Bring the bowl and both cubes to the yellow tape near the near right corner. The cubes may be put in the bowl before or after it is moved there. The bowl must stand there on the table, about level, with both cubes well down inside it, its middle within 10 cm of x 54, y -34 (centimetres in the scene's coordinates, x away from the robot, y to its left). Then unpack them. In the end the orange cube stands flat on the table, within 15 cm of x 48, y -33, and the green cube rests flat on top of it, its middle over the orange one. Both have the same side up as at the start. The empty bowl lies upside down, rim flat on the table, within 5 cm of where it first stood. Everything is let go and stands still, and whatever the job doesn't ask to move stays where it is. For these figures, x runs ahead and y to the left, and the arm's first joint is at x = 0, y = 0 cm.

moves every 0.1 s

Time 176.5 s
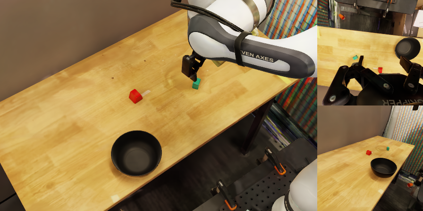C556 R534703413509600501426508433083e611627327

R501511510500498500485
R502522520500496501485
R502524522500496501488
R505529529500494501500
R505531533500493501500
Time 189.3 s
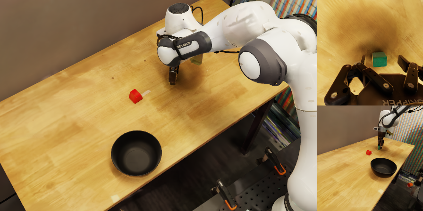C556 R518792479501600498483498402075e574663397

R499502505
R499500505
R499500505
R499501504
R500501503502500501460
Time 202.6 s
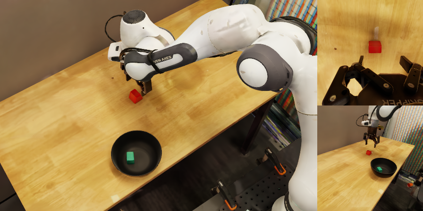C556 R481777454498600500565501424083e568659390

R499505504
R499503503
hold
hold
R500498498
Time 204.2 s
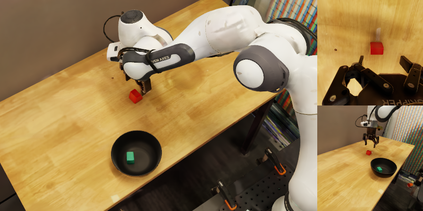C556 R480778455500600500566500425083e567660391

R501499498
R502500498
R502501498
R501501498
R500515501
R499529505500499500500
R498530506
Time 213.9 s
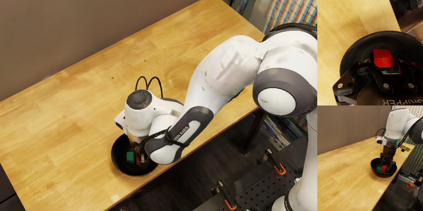C556 R488791390500600500510500401040e567643367

hold
hold
hold
R499500500500500500521
R499500500500500500521
R499500500500500500521
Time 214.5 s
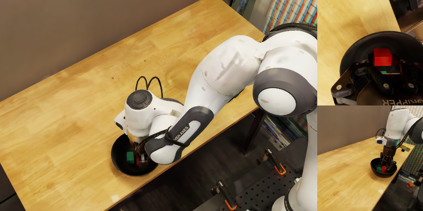C556 R488791390500600500510500401052e567643367

R499500500500500500514
hold
hold
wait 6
R500482500
R500463500
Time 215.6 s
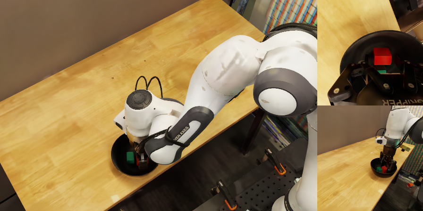C556 R487790389500600500510500401061e568642365

R500449491504500500481
R501442483508500500481
R503456469509500500484
R506472461510500500494
R508487460508500500500
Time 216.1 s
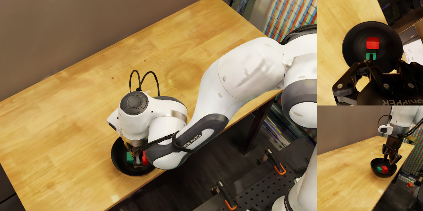C556 R484773381498599510511510401042e575635355

R509496472505500499500
R508500480504500499500
R506502486504501500500
R505503486504501500500
R504503486504500500500
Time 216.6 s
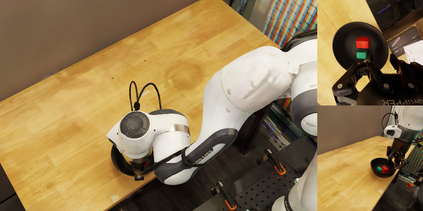C556 R485773373498599516510516402042e576634351

R503502487
R502502489
R502501491502500500500
R503501492
R503502491503500500500
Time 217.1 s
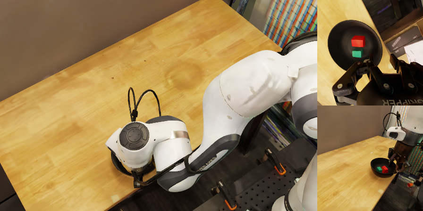C556 R485774368498598519510519402042e575634350

R504502494
R504501496
R504501499
R504500501
R504500502
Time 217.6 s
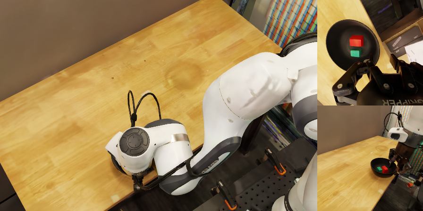C556 R485774367498598520510520403042e575634349

R504500502
R504500501
R503500501
hold
hold
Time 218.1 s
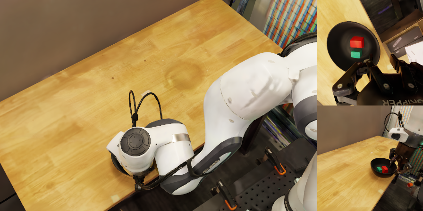C556 R486774367498598520510520403042e576633349

hold
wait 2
R500515502
R500529505
R499536505
R495539503
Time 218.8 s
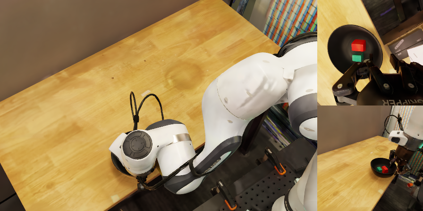C556 R488778370499597523511523403042e574634350

R493531500497501501500
R490521498497501502500
R488512497497501502500
R487507497498500502500
R487506497498500502460
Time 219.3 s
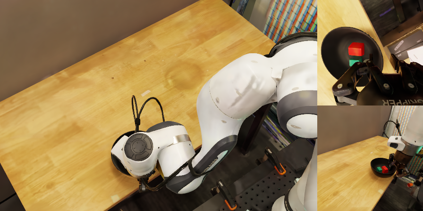C556 R489783370500598522511522403040e570637352

R488507497498500502460
R490507497498500502462
R494507498498501501471
R497504499499501500481
R499502501500500500490
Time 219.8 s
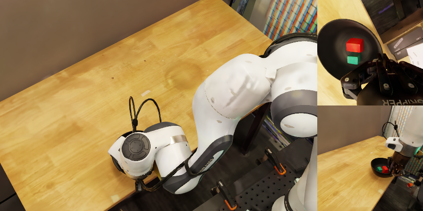C556 R486784369498598520510520403005e568638353

R501501500
R502502499
R502502499
R502502499
R502502499
R502501499
R502501499
R505489504
R509477509
R517470520499503500496
R526465530500506500496
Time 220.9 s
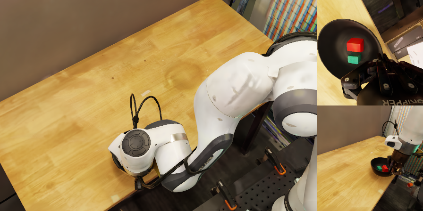C556 R486782372498598519508519402004e570637353

R534463537501508499496
R530468528501506499496
R532473528501506499496
R535479529501507499496
R539482535501508499496
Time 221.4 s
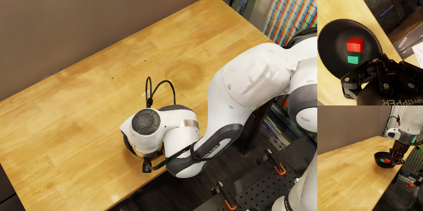C556 R494777383500598519497519402004e577634353

R533484529501506499496
R532484531501506499496
R532484531500507500496
R535484535500508500496
R529484528500506500496
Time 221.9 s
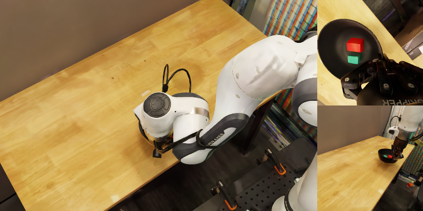C556 R504777396504598519486520403004e581632355

R530484529501506501496
R530485530501507501496
R533485534501508501496
R527485527500506501496
R528485528500506502496
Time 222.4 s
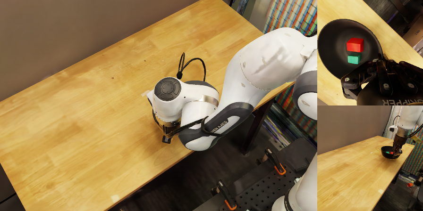C556 R513777408507598519475520405004e583632357

R529486529500507502496
R532486533500508502496
R526486526500506502496
R526486527500506502496
R527486528500507502496
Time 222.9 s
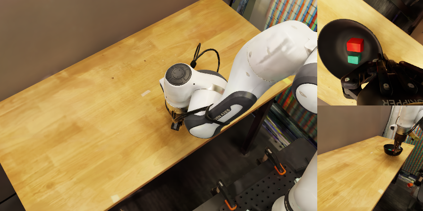C556 R523777419509598518465520409004e585632359

R530486533500508502496
R524486527500506502496
R523486529501506502496
R523486531501506502496
R525486536500508502496
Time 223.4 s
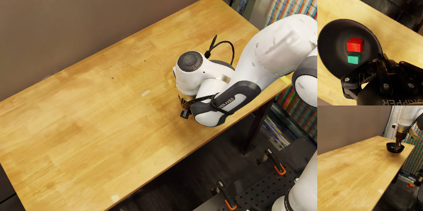C556 R533776430511598518455521413004e588632361

R520487530500506502496
R521489532500506501496
R522491533500507501496
R525492537499508501496
R520493531499506501496
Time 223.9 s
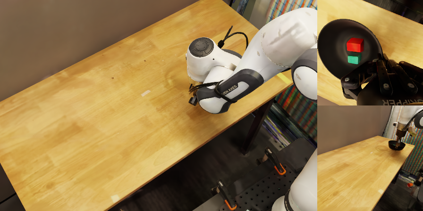C556 R542775441512598517445521419004e589632364

R521493532499506500496
R522492534499507500496
R525492538499508500496
R521492530499506500496
R522492531498507500496
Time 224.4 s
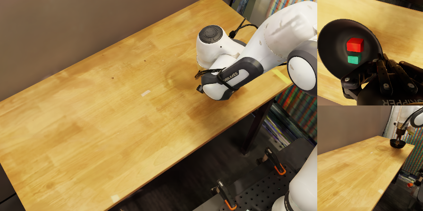C556 R550775453513598517437521426004e589634369

R523492533498507500496
R526491537498508500496
R521491531498506500496
R522492532498507500496
R523492533498507500496
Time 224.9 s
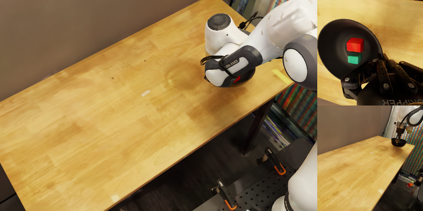C556 R559775464515598515429521433004e590637374

R525492537498508501496
R520492530499506501496
R521496531499506501496
R522499532498506500496
R523501534498506501496
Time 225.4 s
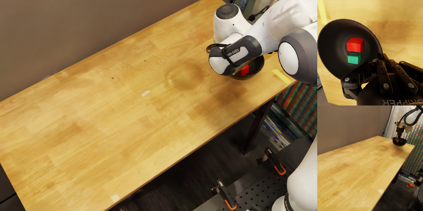C556 R568776476517598514422522441004e590640380

R519500530498504501496
R515504526
R511506520
R508507517
R507506515
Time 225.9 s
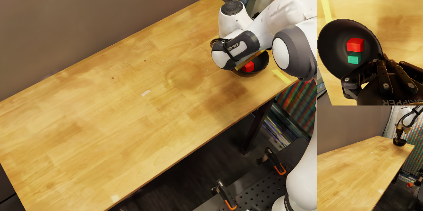C556 R574782483518598512420522444004e589645387

R506503515
R505500514
R503498513
R503498512
R504500511
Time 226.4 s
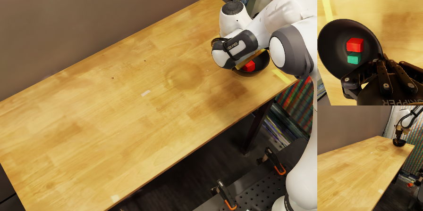C556 R576784486519598512420522444004e589647390

R504502511
R504501509
R503501507
R502501506
R502501505
R502501505
R502501505
R502501505
R502501505
R502501505
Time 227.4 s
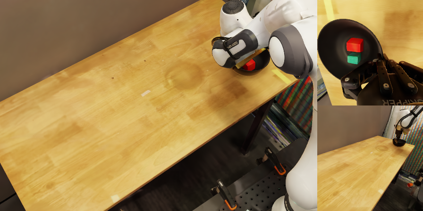C556 R576784487518598512420522444004e589648391

R502501505499498502524
R502501505499498502524
R502501505499499502522
R501498505500499502512
R499495503
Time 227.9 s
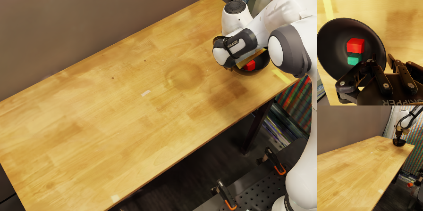C556 R577786488517598511420521443029e589649392

R498494501
R497495499
R498496497
R498497496
R499497496
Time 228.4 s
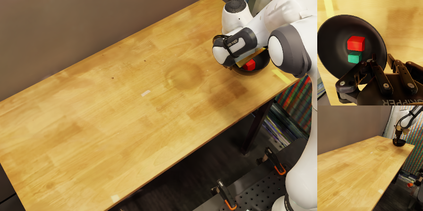C556 R577785489517598512421520442028e589649392

R500497497
R501497497
R500477495498501502536
R500457493497502503536
R515459498495503506533
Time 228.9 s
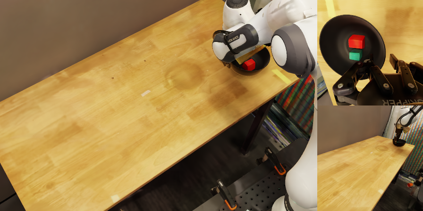C556 R576779489514598511419518443045e591647390

R528468503494504507524
R537483507494504507515
R530496507495503505506
R524503508495502504500
R517506507495502504500
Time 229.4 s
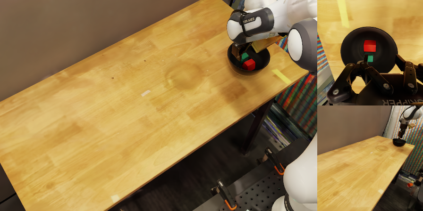C556 R588772491506600506416508447065e598644388

R514507509495502504500
R513508510496502503500
R512509511496501502500
R510509510497501502500
R508509510497501502500
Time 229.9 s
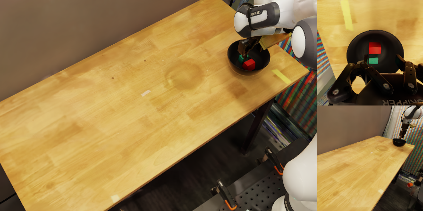C556 R593772492502600503414503448065e601644390

R508509509497501502500
R508509509497501501500
R508509509497500501500
R505508508497500501500
R502508507
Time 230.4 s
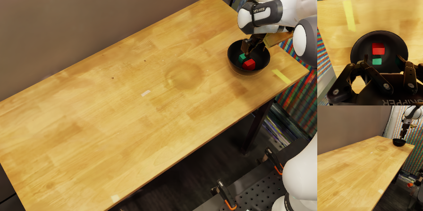C556 R595773494500600502414501449065e602645391

R501507506
R500507505
R500507505
R500507504
R501505504
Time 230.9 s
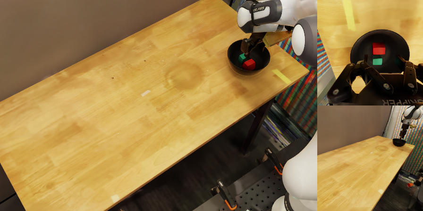C556 R595774495500600500414500449065e602647392

R501503502
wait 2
R500498499
R500498499
R500498498
R500499498
R500499498
R500499498
R500499498
R500499498
R500499498
R500499498
R500499498
R500499498
R500499498
R500499498
R500499498
R498514497
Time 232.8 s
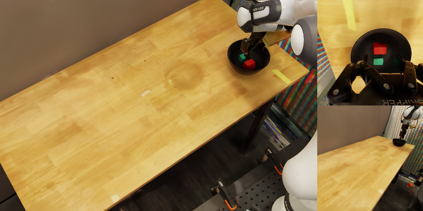C556 R596775495500600499414500449065e602648394

R497529497500498500500
R496534499
R497540504
R499543507
R500539509
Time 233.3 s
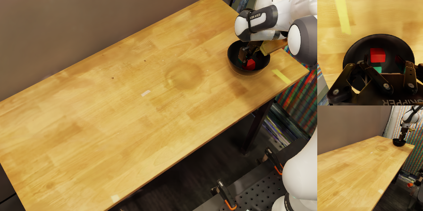C556 R595784492500600498415499448065e602650396

R500534510
R500524510
R499515511
R499509512
R499507512
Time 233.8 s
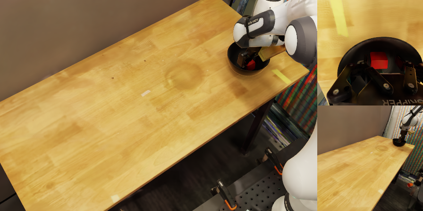C556 R595790492500600498415499448065e602653399

R499507512
R500507510
R500506508501500500460
R500504505501500500460
R500502503500500500460
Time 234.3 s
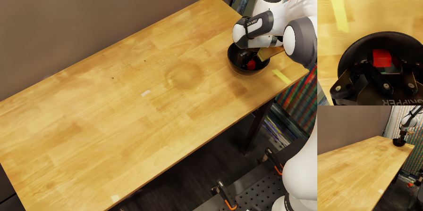C556 R594792494500600500415500448047e601655400

R500500501500500500460
R500499500500500500460
R500499499500500500460
R500499498500500500460
R500499498500500500460
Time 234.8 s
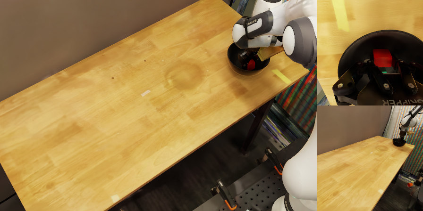C556 R594792495500600500415500448040e602655400

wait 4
R503476494
R506452489
R519434485
R530424480
R542439479
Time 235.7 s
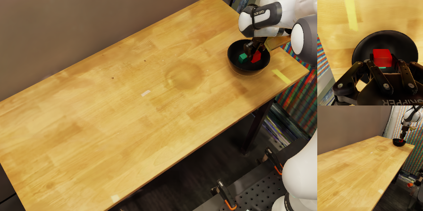C556 R599776495499600502415500448040e604648394

R548459481
R550477484
R536491486
R535499490
R535504492
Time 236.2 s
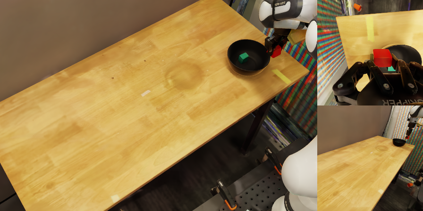C556 R616769493500600502415501448040e609644389

R541506495
R533506496
R528518498
R521530500
R519538503
